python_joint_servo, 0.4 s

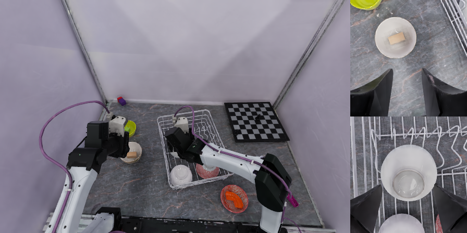R joints 55 109 86 -22 37 29, 346 49 154, 80 13 -58, 19 -98 3, 74. L joints 0 55 60 -49 9 8, 258 286 233, 71 -16 -69, -21 -98 1, 40. Camera -120 47 885, 65 3 -76, 5 -100 0
right.servo_j([0.968, 1.908, 1.492, -0.386, 0.638, 0.498])
right.gripper.move(0.074)
left.servo_j([0.006, 0.955, 1.050, -0.861, 0.152, 0.142])
left.gripper.move(0.040)

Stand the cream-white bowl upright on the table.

right.servo_j([0.956, 1.947, 1.445, -0.289, 0.638, 0.477])
right.gripper.move(0.075)
